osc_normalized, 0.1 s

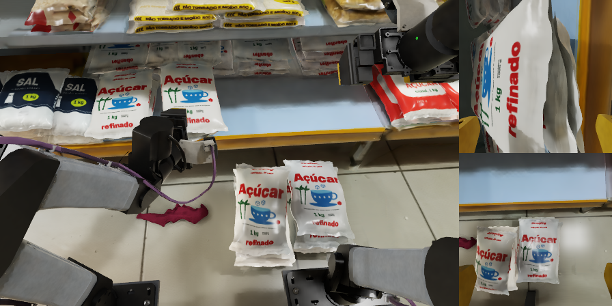R 271 -272 309, 46 1 -89, -1 -100 -1, 93. L 355 70 77, 85 -28 -45, -47 -1 -88, 83. Camera -49 -7 603, 54 -4 -84, -7 -100 1

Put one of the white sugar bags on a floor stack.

[0.000, 0.000, 0.000, 0.000, 0.000, 0.000, -1.00, 0.002, 0.002, -0.002, 0.000, 0.000, 0.000, -0.76]
